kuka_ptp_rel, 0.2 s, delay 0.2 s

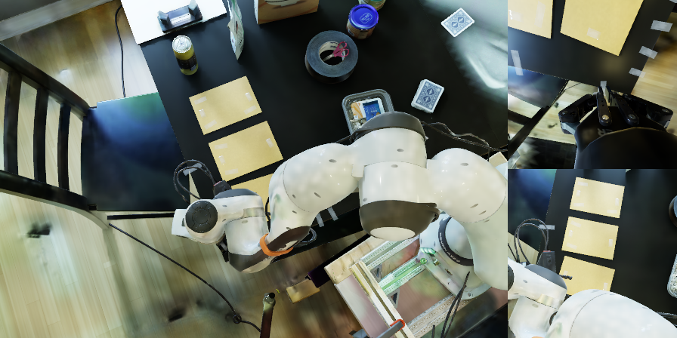R joints 41 44 14 -109 -20 151 -27, 354 508 28, 1 1 -100, -99 -10 -1, 13. Camera 152 485 1383, 22 -12 -97, -54 -84 -1

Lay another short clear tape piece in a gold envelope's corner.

PTP_REL {A1 -3.63, A2 -1.01, A3 -0.15, A4 -2.17, A5 -0.14, A6 1.01, A7 -1.40}
GRIP(2.8)
